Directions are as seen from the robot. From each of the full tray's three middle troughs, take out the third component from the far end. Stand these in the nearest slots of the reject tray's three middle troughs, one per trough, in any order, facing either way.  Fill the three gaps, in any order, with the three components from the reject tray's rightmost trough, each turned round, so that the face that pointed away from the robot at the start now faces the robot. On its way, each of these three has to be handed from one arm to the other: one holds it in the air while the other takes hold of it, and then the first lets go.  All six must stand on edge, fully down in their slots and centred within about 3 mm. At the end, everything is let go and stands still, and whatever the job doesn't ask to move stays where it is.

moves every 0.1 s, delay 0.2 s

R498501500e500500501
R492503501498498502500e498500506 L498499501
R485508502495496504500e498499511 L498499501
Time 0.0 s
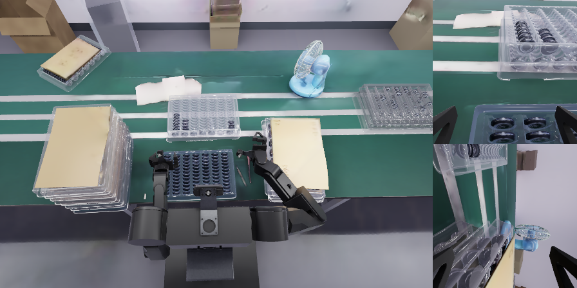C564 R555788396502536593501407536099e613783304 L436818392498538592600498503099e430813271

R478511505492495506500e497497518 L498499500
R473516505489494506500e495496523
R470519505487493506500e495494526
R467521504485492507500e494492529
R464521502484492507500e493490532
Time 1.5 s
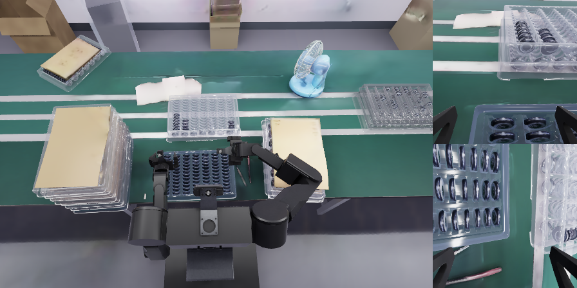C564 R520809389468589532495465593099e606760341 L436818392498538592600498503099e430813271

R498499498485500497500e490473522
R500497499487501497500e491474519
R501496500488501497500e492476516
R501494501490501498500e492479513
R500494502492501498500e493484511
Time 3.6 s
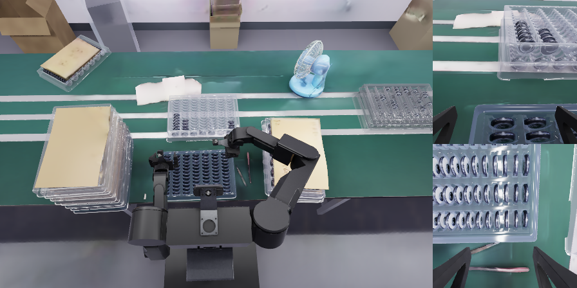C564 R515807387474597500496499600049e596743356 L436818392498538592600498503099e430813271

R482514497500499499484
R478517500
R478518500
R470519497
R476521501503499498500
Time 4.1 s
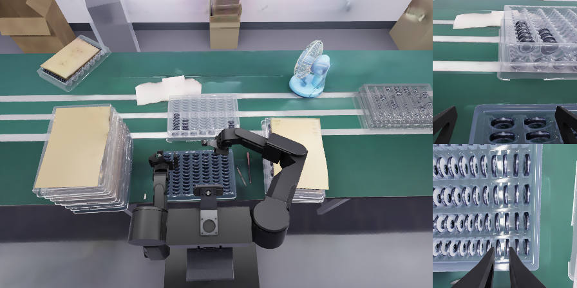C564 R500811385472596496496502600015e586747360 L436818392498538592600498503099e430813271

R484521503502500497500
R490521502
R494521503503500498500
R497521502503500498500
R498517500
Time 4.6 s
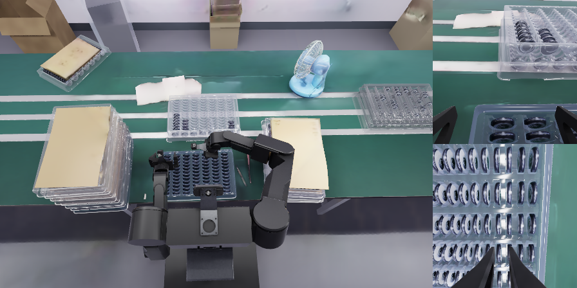C564 R491817385473596497495502600015e576752363 L436818392498538592600498503099e430813271

R500515502
R502514503
R503515502
R503514501
R503513500
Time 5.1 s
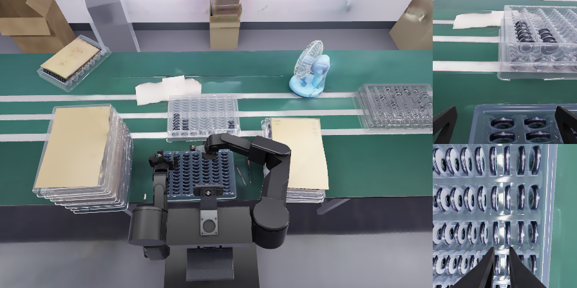C564 R490822386473596497496502600015e573754363 L436818392498538592600498503099e430813271

R503513500
R503511501
R503509501
R502506501502499498500
R502506501502499498500
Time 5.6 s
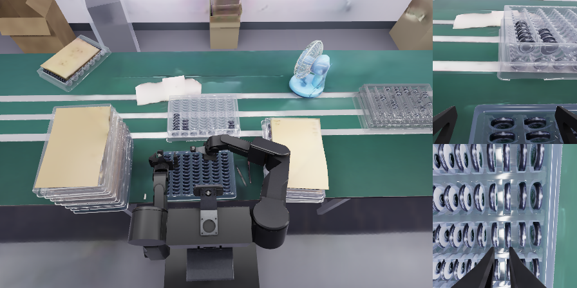C564 R490825385473596497497502600015e573756363 L436818392498538592600498503099e430813271

R502506500
R502505500
R501504499
R501502500
hold
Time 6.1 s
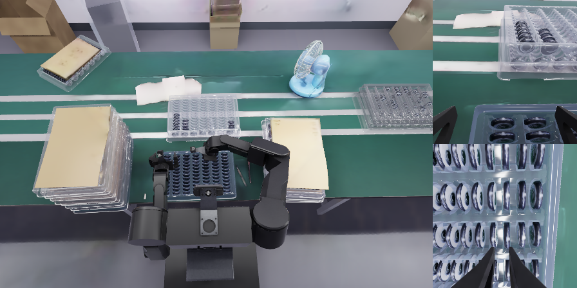C564 R490826386474597498496501600015e573756363 L436818392498538592600498503099e430813271

hold
hold
R499504501
R499507502
R500506502
R501507501
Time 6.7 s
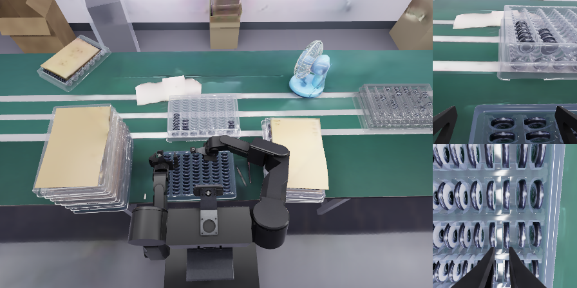C564 R490827386474597498495500600015e572757363 L436818392498538592600498503099e430813271

R501507501
R501506500
R501505500
R501506501
R501505501
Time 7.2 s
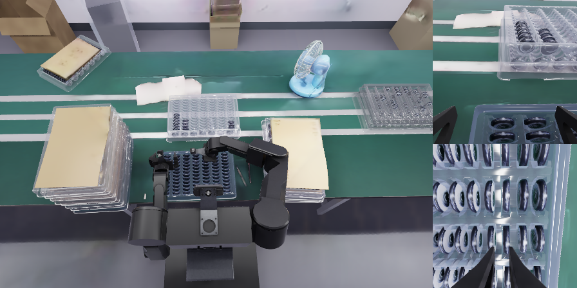C564 R490830386474597498496500600015e571758362 L436818392498538592600498503099e430813271

R501503500
hold
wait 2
R500503502500499500500
R500506503
R501508503
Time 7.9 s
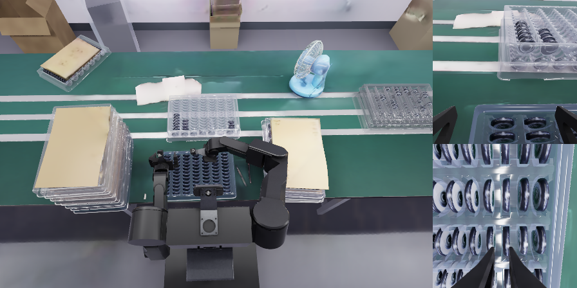C564 R490831386474597498495501600015e571759362 L436818392498538592600498503099e430813271

R501508501
R501509500
R500509501
R500506501
R500503501500500500495
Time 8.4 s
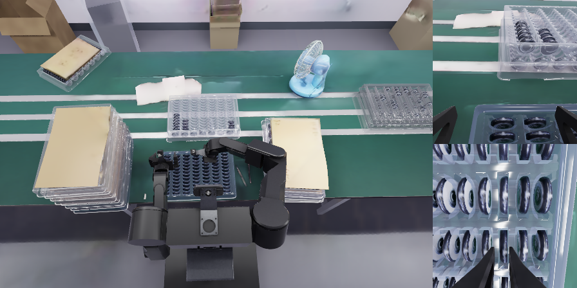C564 R490835387474597498494500600015e570759362 L436818392498538592600498503099e430813271

R501501500500500500495
R501501500500501500495
R501501500500500500495
R501501500500500500495
R501501500500501500495
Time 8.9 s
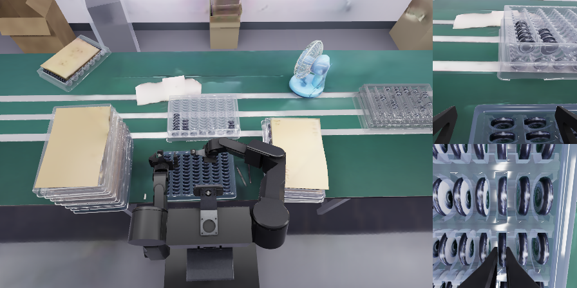C564 R490835387474597498494500600008e569760362 L436818392498538592600498503099e430813271

R501501500500500500495
R501501499500500500506
R501498500
R501495500
R499495500
R498495500
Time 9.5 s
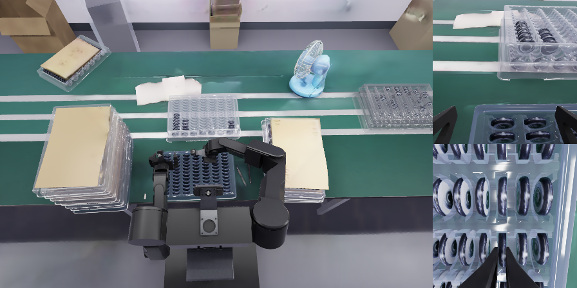C564 R490835387474597498494500600008e569760362 L436818392498538592600498503099e430813271

R498495500
R498495500
R498495500
R497496500
R497496499
R498497499
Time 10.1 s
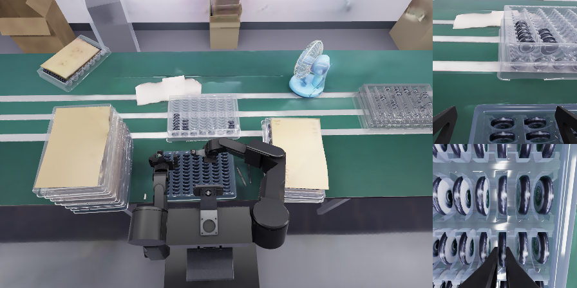C564 R490835387474597498494500600008e569760362 L436818392498538592600498503099e430813271

R499498500
R499498500
R499498500
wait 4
R500495501
R500491502
R499484501
R499478501
R500470504500501502500
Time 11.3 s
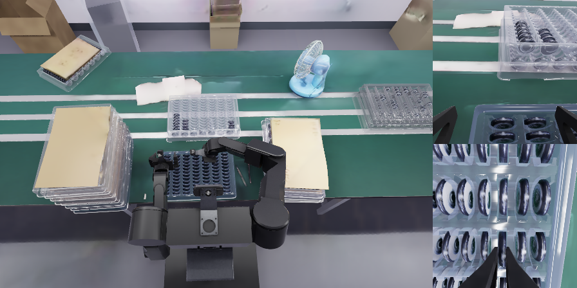C564 R489832387476597499493499600008e570758363 L436818392498538592600498503099e430813271

R501467508501501501500
R504462517501501501500
R504458524502502502500
R507458534502502502500
R510461537501502501500
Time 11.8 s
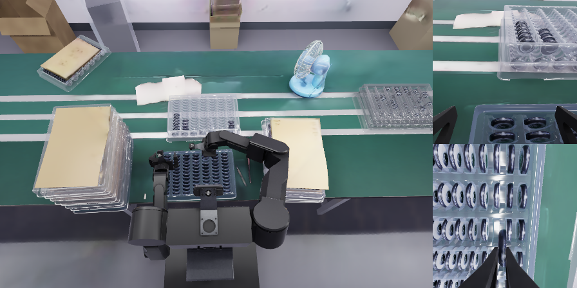C564 R489816392475597502492496600008e571749365 L436818392498538592600498503099e430813271

R513466545502505500500
R511467546502505501500
R510470547501504501500
R507472548501503501500
R506478546501505501500
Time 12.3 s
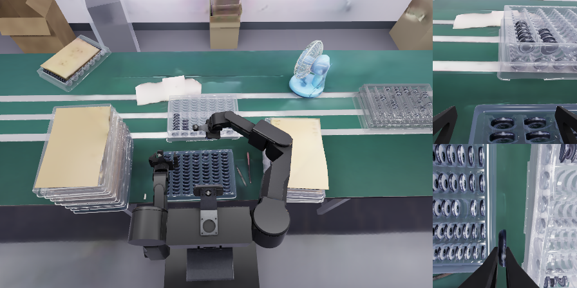C564 R495798411476597507491491599008e570736369 L436818392498538592600498503099e430813271

R508484543501505501500
R509491535501504501500
R510502531502505500500
R512511526503504498500
R511514520502504498500
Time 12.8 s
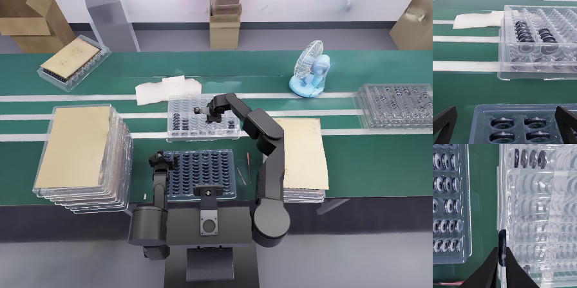C564 R496790427472596509492488599008e560728372 L436818392498538592600498503099e430813271

R508515512501503498500
R507515506501502498500
R506516503500502497500
R506518501499501497500
R505517501
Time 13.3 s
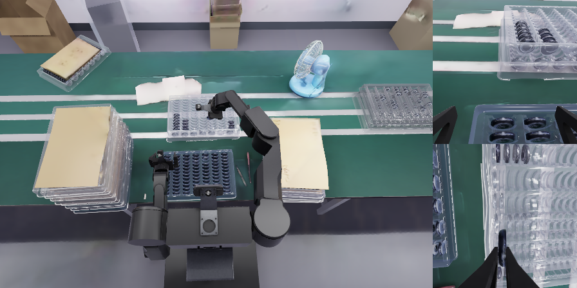C564 R496793432471595512495486599008e556728372 L436818392498538592600498503099e430813271

R506516501500502497500
R506515501
R506516500
R507514500
R506511500
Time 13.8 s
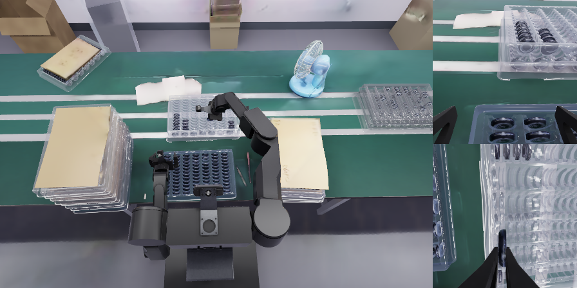C564 R496797432472595512495486599008e555730372 L436818392498538592600498503099e430813271

R505509501
R505509501
R506509501
R504507500
R503504501
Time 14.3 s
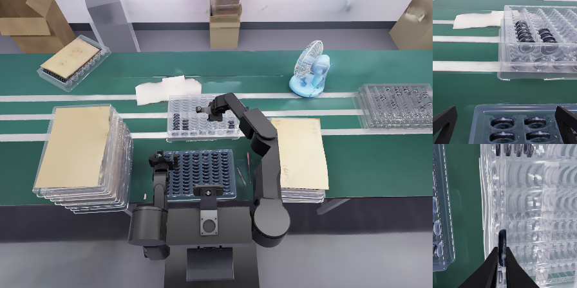C564 R497799432473595512495486599008e555730372 L436818392498538592600498503099e430813271

hold
hold
hold
hold
R502507499
